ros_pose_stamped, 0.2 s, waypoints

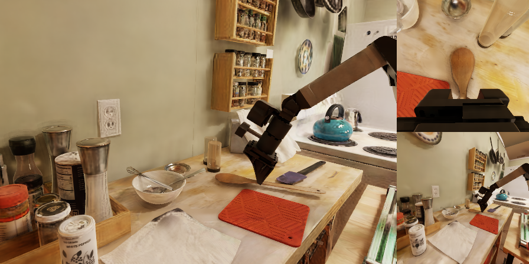R 378 119 24, 40 18 -90, 39 -92 -1, 16. Camera 59 759 336, 66 -71 -23, -73 -68 3
pose: {position: {x: 0.3783, y: 0.1194, z: 0.0239}, orientation: {x: -0.955, y: -0.193, z: -0.220, w: 0.050}}
gripper: {position: 0.0161}

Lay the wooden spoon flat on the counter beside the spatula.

pose: {position: {x: 0.3609, y: 0.0956, z: 0.0592}, orientation: {x: -0.935, y: -0.288, z: -0.204, w: 0.044}}
gripper: {position: 0.0000}
